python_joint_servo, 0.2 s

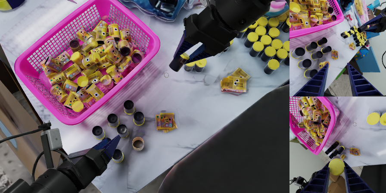R joints -18 -48 -5 -98 -83 87 -35, 367 -242 183, 23 55 -80, -63 -54 -56, 31. L joints -25 59 -50 -114 93 23 84, 313 13 159, 27 -84 -47, -40 -54 74, 45. Camera 143 43 899, 26 -20 -94, -61 -79 0
right.servo_j([-0.308, -0.832, -0.089, -1.715, -1.445, 1.526, -0.605])
right.gripper.move(0.031)
left.servo_j([-0.433, 1.034, -0.868, -1.983, 1.620, 0.399, 1.474])
left.gripper.move(0.045)

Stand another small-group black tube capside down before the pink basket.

right.servo_j([-0.229, -0.746, -0.129, -1.802, -1.507, 1.488, -0.455])
right.gripper.move(0.019)
left.servo_j([-0.300, 0.921, -0.686, -1.861, 2.006, 0.524, 1.848])
